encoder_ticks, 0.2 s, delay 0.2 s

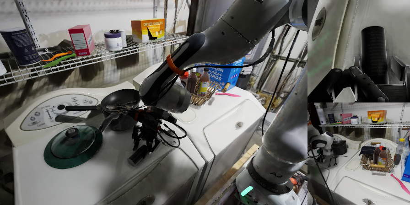R joints -5 4 38 -146 60 147 58, 355 324 17, -14 54 -83, 97 24 0, 56. Camera 13 526 557, 64 -50 -58, -60 -80 3
1993,2098,2485,391,2730,3720,2705,56

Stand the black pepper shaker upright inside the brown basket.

1904,2175,2441,401,2880,3548,2439,56
